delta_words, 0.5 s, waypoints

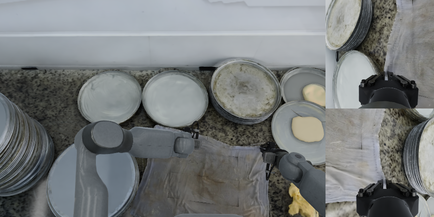R 468 1206 422, -2 85 53, 11 -52 84, 10. L 129 1190 482, 24 83 50, -10 53 -84, 10. Camera 1268, 0 89 46, 100 0 0

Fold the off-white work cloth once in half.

R right 1 down 1 near 4 tipaway 6 tipright 1 close 6 L right 2 down 11 away 1 tipaway 10 tipright 1 close 6
